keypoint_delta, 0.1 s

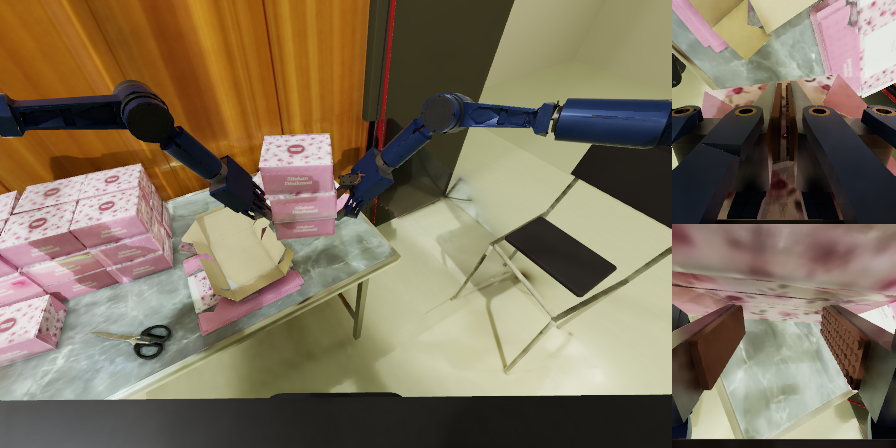R -1 506 529, -55 82 15, -12 -25 96, 50. L -160 504 501, 36 89 28, -15 -24 96, 3. Base. Camera 720, 0 73 68, 100 0 0

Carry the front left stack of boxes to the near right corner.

R508506504501502496500500505 L508507505500500504501502495 B500500500
